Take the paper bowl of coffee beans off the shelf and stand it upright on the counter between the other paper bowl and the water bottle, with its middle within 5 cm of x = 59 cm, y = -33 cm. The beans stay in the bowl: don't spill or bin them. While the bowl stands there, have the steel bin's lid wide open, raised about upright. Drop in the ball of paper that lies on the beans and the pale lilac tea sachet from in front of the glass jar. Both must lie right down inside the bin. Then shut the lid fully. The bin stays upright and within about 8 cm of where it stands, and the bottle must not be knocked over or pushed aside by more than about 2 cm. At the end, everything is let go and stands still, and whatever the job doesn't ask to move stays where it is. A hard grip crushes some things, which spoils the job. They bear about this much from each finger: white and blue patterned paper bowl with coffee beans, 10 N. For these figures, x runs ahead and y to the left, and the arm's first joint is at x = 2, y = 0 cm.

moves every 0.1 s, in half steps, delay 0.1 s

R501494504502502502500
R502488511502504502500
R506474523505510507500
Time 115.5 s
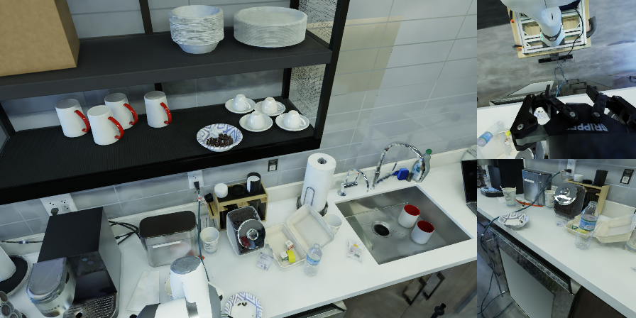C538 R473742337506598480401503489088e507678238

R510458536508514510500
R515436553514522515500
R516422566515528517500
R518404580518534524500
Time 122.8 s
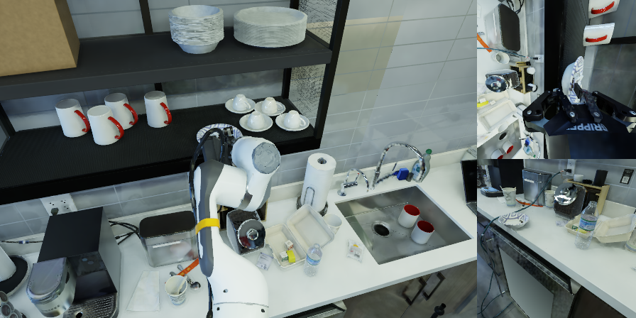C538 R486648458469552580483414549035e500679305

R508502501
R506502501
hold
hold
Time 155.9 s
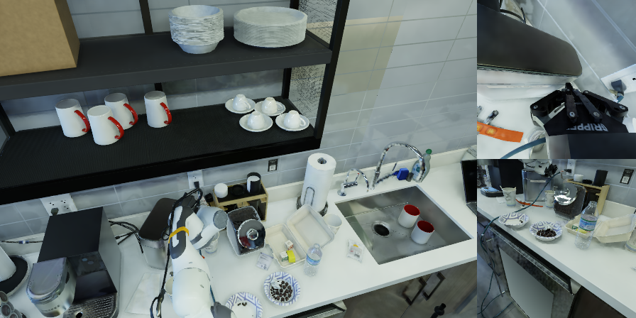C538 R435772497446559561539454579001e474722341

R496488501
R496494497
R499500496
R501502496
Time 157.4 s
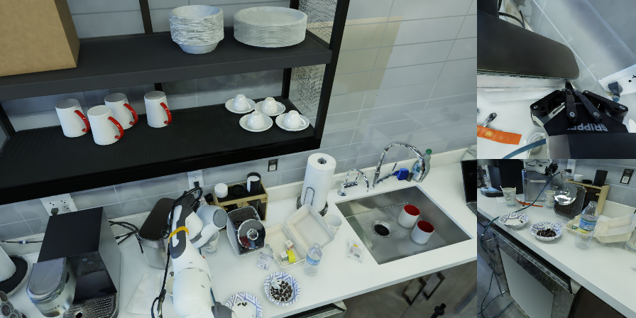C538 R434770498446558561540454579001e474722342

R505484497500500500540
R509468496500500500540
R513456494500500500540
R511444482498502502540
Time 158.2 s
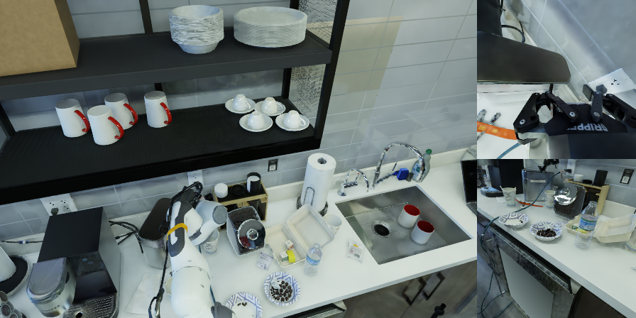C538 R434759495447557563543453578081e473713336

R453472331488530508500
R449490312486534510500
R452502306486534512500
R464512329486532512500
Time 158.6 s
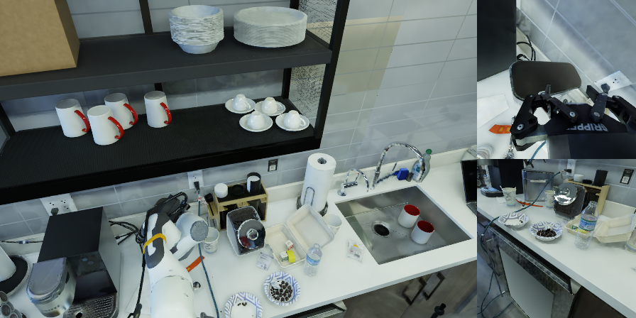C538 R424754474455557569555458572089e468696320

R474518353488528510500
R492526407490520508500
R505534452495514505500
R516536493497510504500
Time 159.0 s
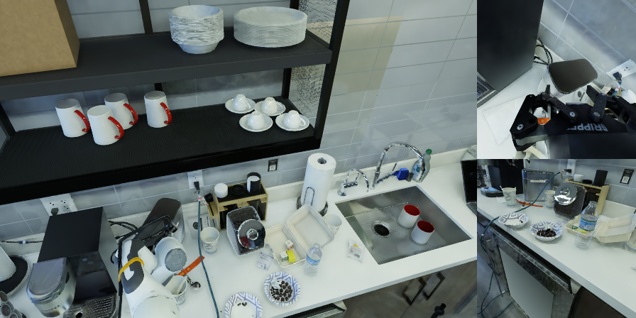C538 R416757452461559570565464567089e468686306

R518536515499508504500
R514526525502506502500
R511520528504506503500
R509510530504504503500e497516526
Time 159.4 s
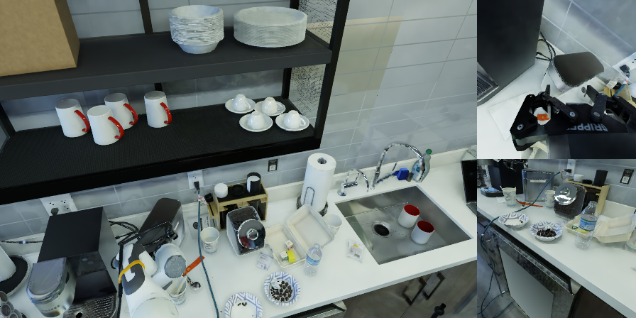C538 R417764449462561569567466566089e468686306

R505500529506504503500
R504492531506504503500
R506490532506504503500
R504488531506504501500
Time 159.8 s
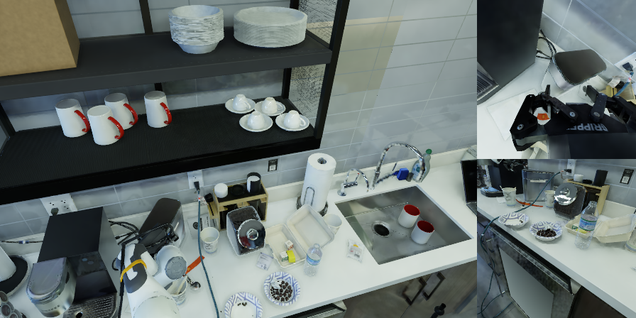C538 R417765449462561569567467567089e468687307

R505490529506504501500
R503492527506504501500
R502498521
R502502513
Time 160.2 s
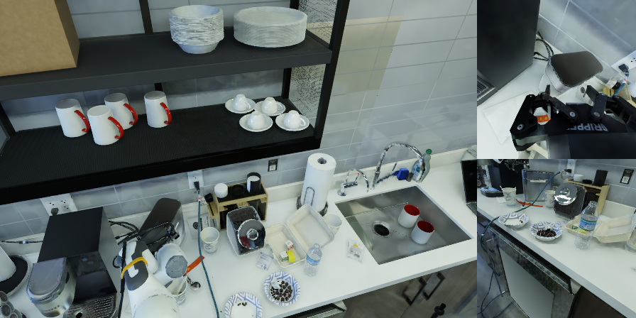C538 R417764451462560571568466565089e468687308

R499502506
hold
R499498496
R501496496
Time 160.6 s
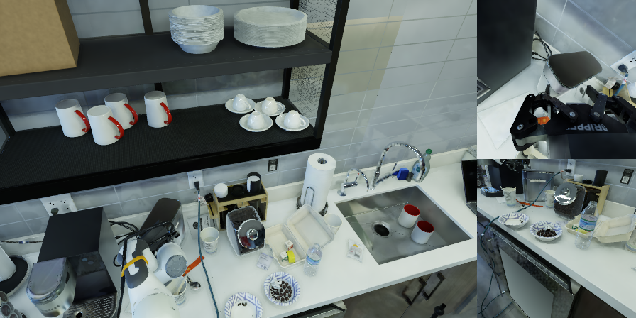C538 R417764453463559572568465564089e467689309

R501496496
R501496496
R501498494
R501498494
R501498494
R501498494
R502498498
R502498502
R502500513
R502500521500498502500
R503502531
R501506537498496502500
R499510536
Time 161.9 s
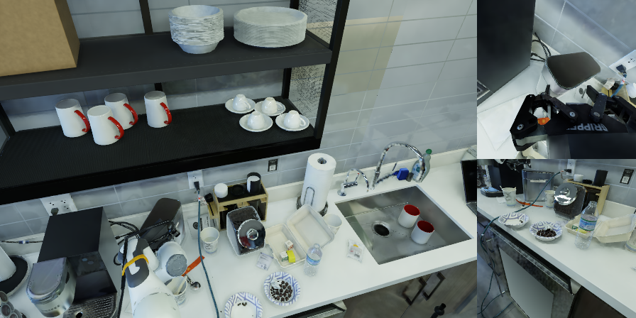C538 R418763454462559572569465564089e467689310

R498514536
R497514528
R496514522
R495514517
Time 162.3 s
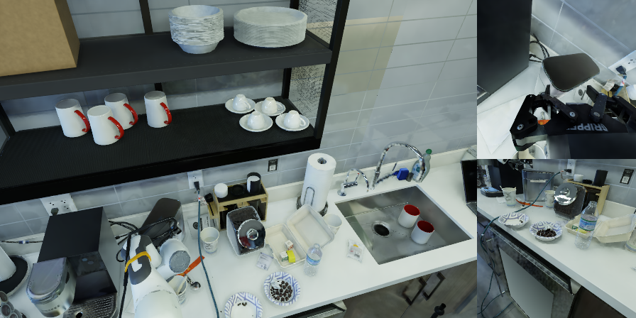C538 R418763457461558572568466565089e467690311

R495512515
R496512520
R498512522
R500510522
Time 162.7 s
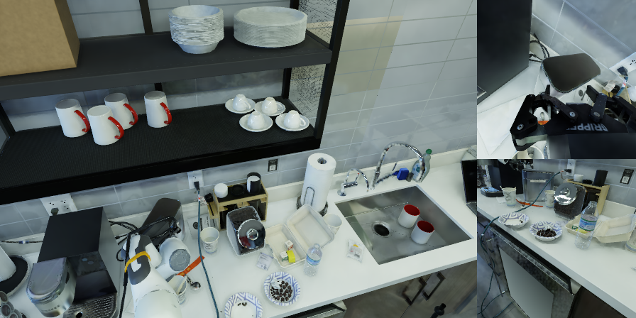C538 R418764459461559571567466565089e466691312

R500506520
R501504518
R501502518
R500502520
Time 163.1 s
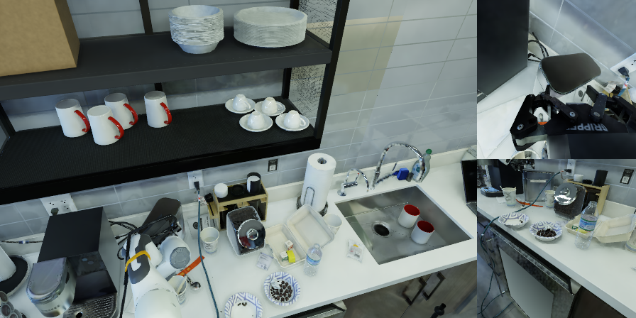C538 R418764460461559571567466566089e465692313

R502502523
R504502525
R504502525
R506502525
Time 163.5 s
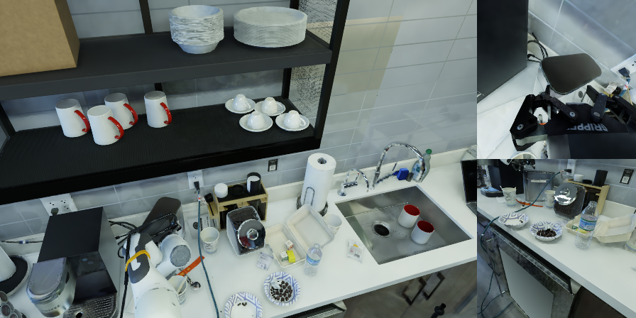C538 R417764462461559570567466566089e465693314

R506502525
R506502525
R506502525
R504504521
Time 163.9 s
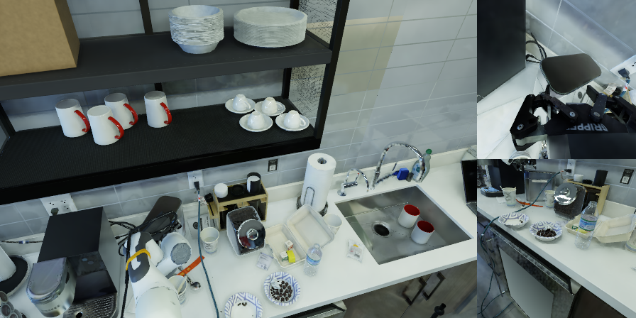C538 R418764464461559570567466566089e465694315

R505504517
R504504513
R504504511
R504504511
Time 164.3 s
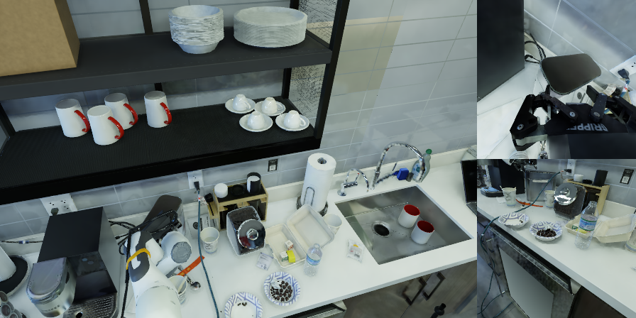C538 R418764465461559571567466566089e464695316

R504504511
R504504509
R506504509
R506504509
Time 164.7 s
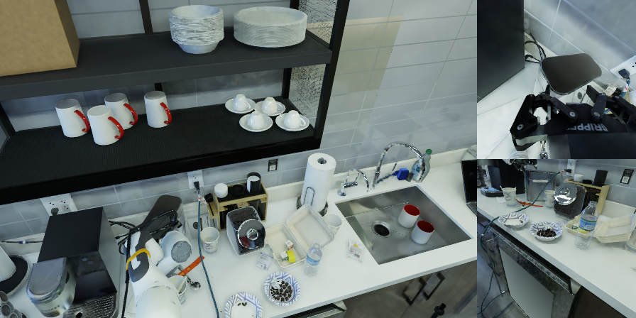C538 R417764465460559570567466566089e464695316

R506504509
R506504509
R506504509
R506504509
R506498509502502498500
R509492508
R509488508503502496500
R509484508
R509480508503502496500
R509476508505502497500
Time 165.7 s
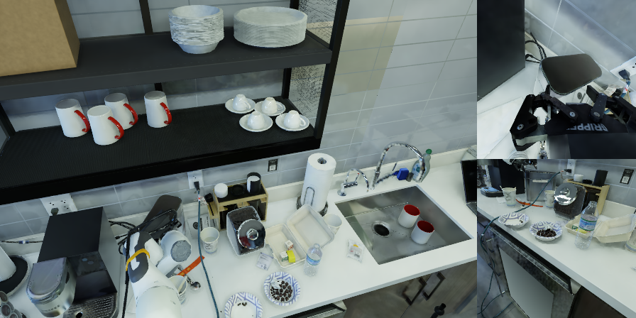C538 R417764465461560570566466567089e464695316

R511474508505502497500
R509472508
R509470508505502497500
R507468505
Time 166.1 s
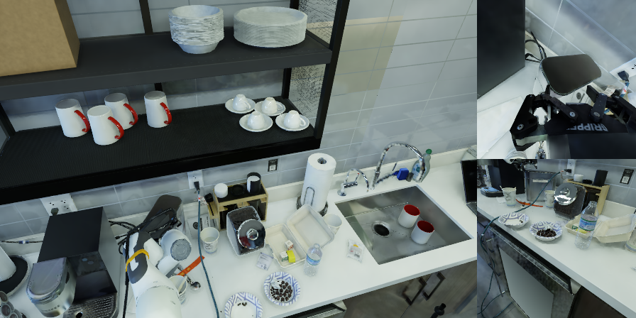C538 R417764465461560570565464567089e464695316

R505466505
R505466505504500499500
R503464505507500497500
R501462504507498497500
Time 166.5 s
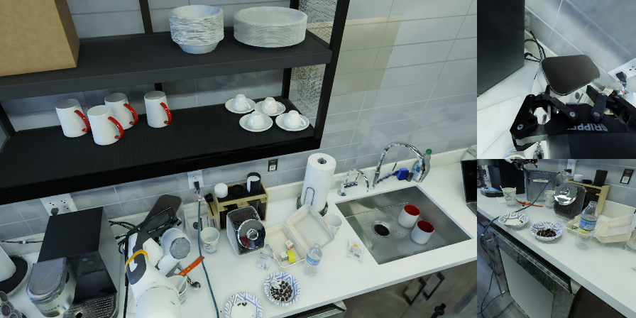C538 R418763466462561570564463568089e464695315

R499460504507498497500
R497456504507498497500
R497456504507498497500
R497456504507498497500
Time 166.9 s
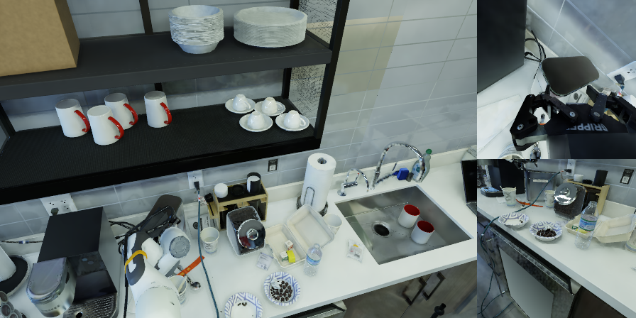C538 R417761466462561570561460568089e464694315

R499456504507498497500
R499458504507498497500
R502458502506498499500
R502458502506498499500
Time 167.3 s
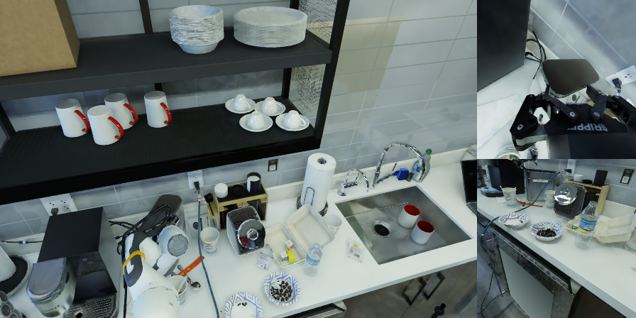C538 R417759466462561570559458569089e463694315

R502458502507496497500
R501456504509496496500
R497456504509490494500
R495458505512486492500
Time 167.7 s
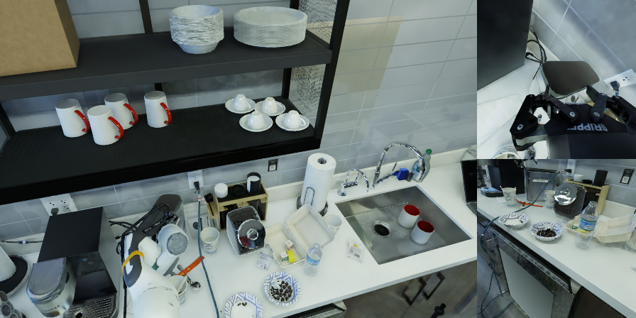C538 R416758466462561569556456570089e464694314

R491456506515476486500
R489456506515468482500
R486456508518460479500
R484456507520456477500
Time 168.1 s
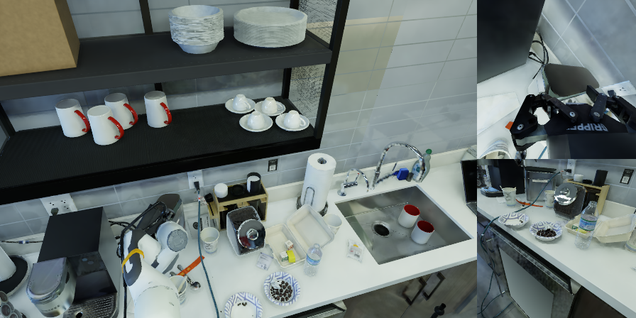C538 R413755467458561567544449574089e464694315

R481456507522454478500
R479456506525452476500
R477456506527452476500
R477456506528454479500
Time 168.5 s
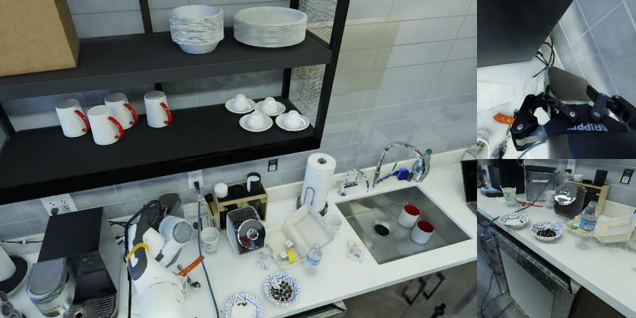C538 R410753467450562561520439577089e467694317

R477458506528456481500
R479460506528458481500
R480462509525464484500
R482466511525468486500
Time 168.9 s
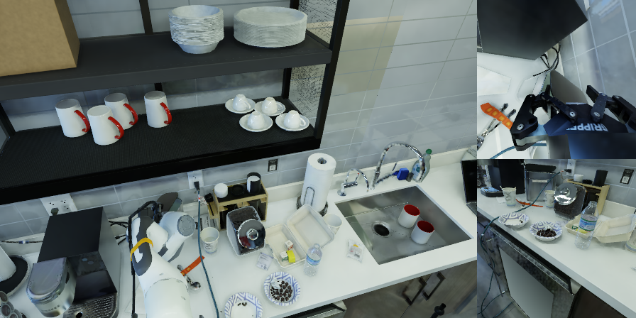C538 R406750466443561555496431572089e469695318

R485470516518478489500
R486474520514486492500
R487474524511492496500
R487474526511496498500
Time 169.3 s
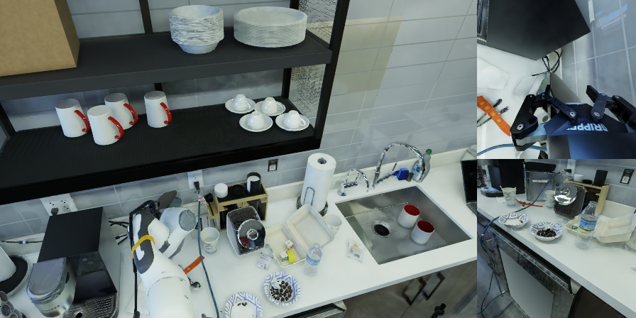C538 R404748466440561552486428568089e469695320

R488472530510498500500
R488470532508500499500
R485468536508500499500
R483466540506502499500
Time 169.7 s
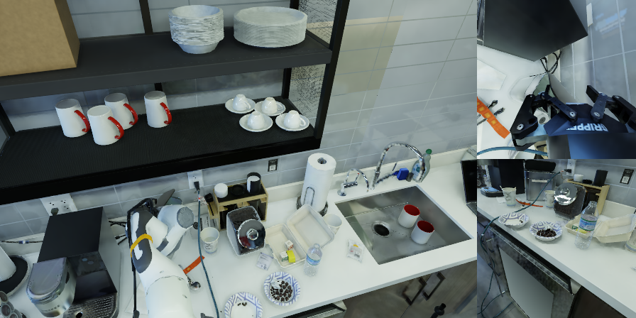C538 R401746468440561552484427567089e468697321

R475468536506502501500
R464470528
R454472518
R451472513
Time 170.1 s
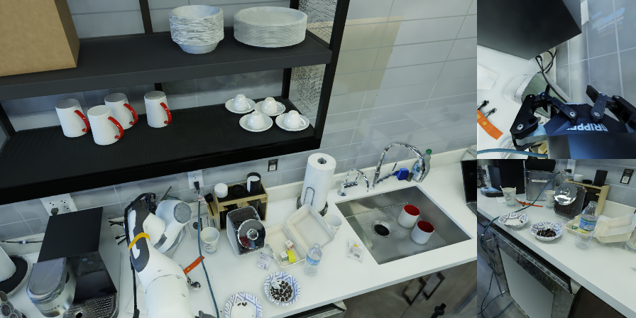C538 R399742473441560554485426565089e467701325

R450476509
R452480508
R461484503
R463488501
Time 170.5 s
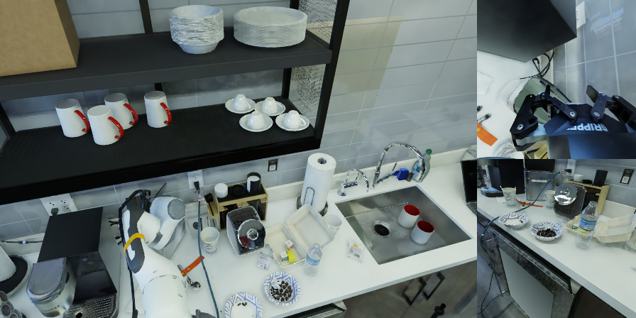C538 R394741475441559554485425565089e465705327

R465488500
R465488500
R468490496
R468490496
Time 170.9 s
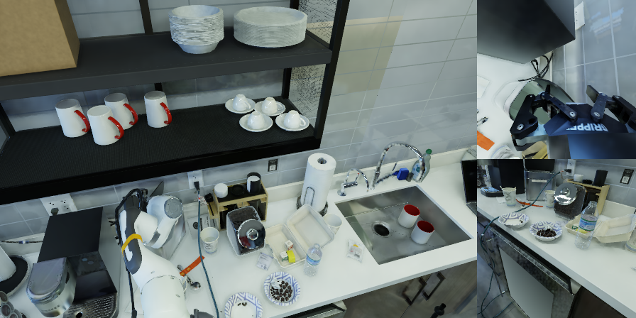C538 R391740476440559554485425565089e464708328

R468492496
R468492496
R472490495
R477490494
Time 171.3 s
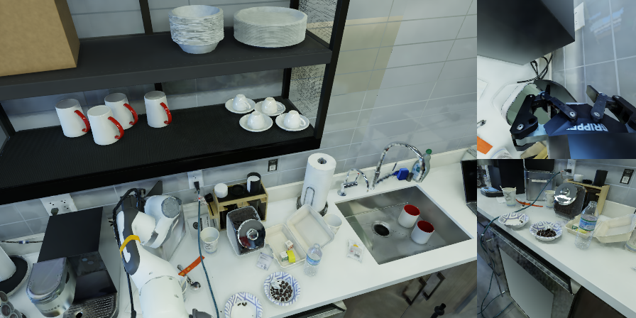C538 R389741477440559554485425565089e463710329

R483488493
R485488491
R487488492
R491492492
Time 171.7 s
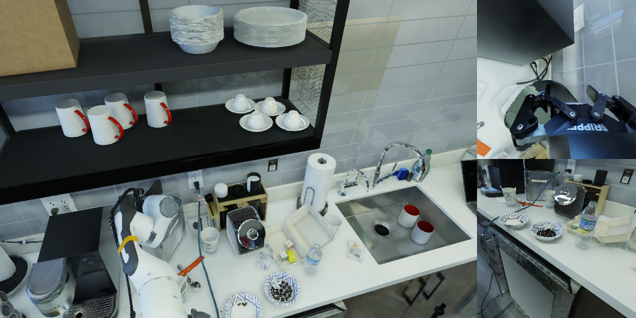C538 R387740477440559554485425565089e462711330

R497496495
hold
R504500499
R504500499
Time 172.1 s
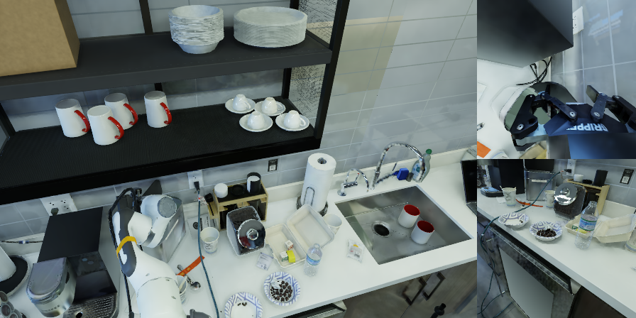C538 R386739476440559554485425564089e462711329

R504500499
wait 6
R507500495
R509500494
R517500485
R525496476
R528490458
R525484441
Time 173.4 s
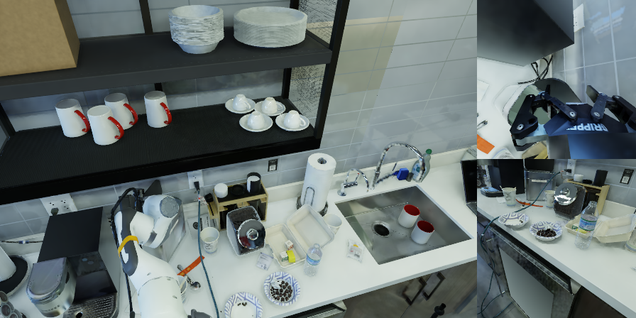C538 R389740475441560554485426566089e463708328

R520478422504496499500
R515476407504494499500
R532482400505488497500
R553490398505484493500
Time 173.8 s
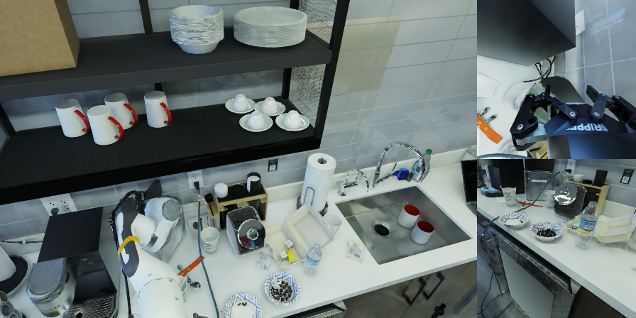C538 R392737467441560553484426566089e466698321

R590502405506476487500
R618512408508468481500
R642522410508460477500
R658526413507456475500
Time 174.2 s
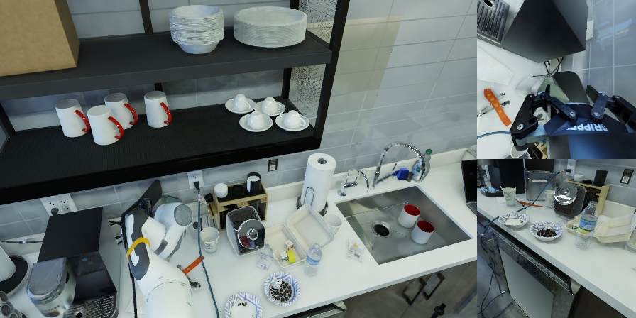C538 R405737456440564548471427562089e474687312

R666528416509454473500
R663526420509452473500
R656528427511452472500
R650530436511450472500
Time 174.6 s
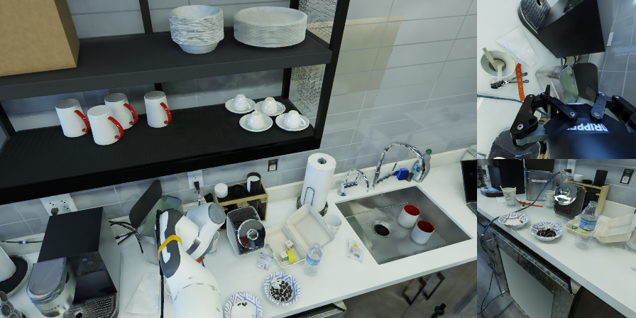C538 R431742445440572535448432551089e485680305

R645536451512450470500
R641542465512448470500
R640548479514446468500
R638550489514444468500
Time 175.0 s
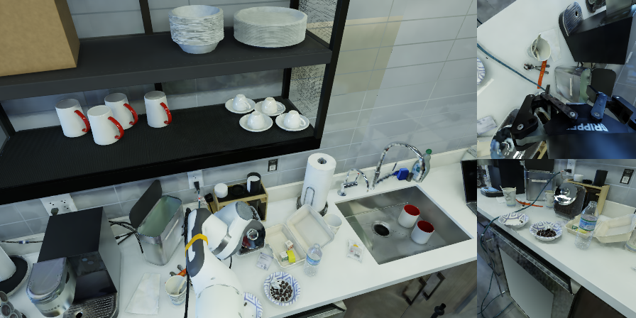C538 R455749436444580522428440534089e492678303

R636554498514444466500
R637556509512444466500
R637558517513444464500
R640558521513444464500
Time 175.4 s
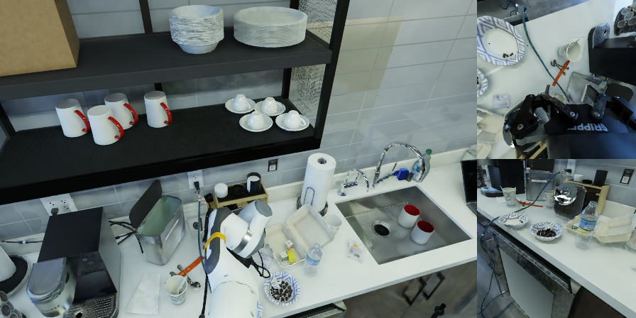C538 R478757430452587511413451510089e495679306

R642558522513444464500
R642558522513442464500
R643556520511442463500e515530552
R643556518511442463500e518528546
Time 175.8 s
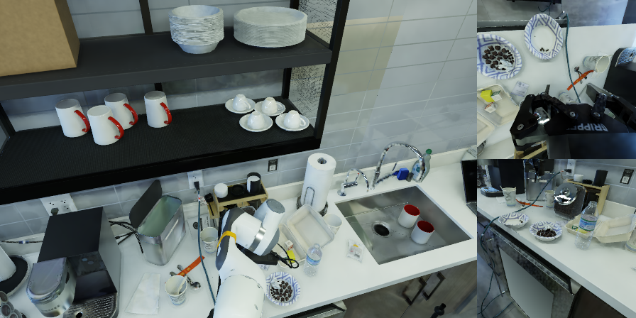C538 R500767429467594504407468483089e496682311

R637556519510444467500
R632558522512444470500
R617564525511450472500
R605572527511454474500
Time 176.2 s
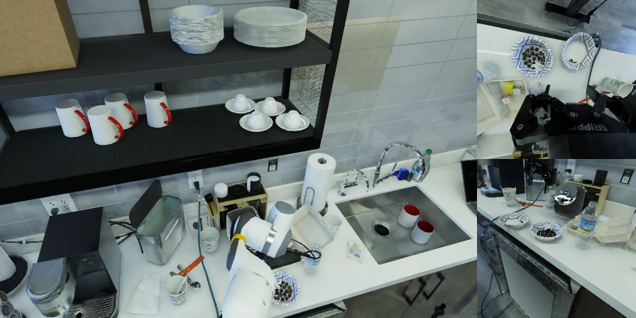C538 R522776427482598499411483459089e499685315

R585580526510462477500
R573586523510466479500
R559580521509472483500
R549570521508476487500
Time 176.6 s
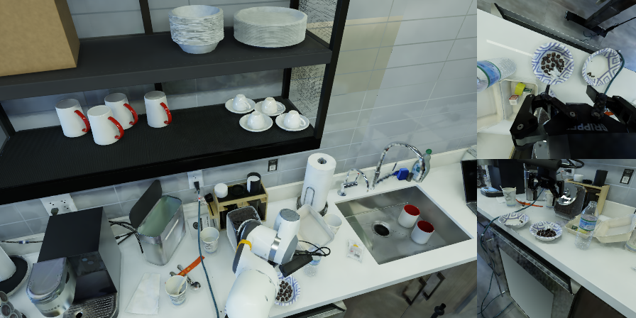C538 R536787427492600499417493444089e500688320

R535550521508480489500
R527534521508484491500
R516518523507486495500
R508506522507490495500
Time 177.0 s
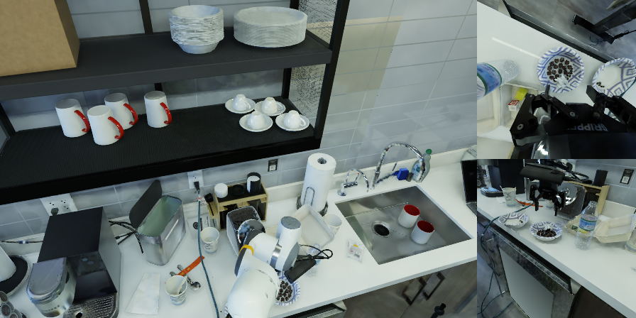C538 R541795427496600500421497439089e500690322

R506502523507490497500
R506500523507492497500
R504502523507492497500
R504502523507492497500
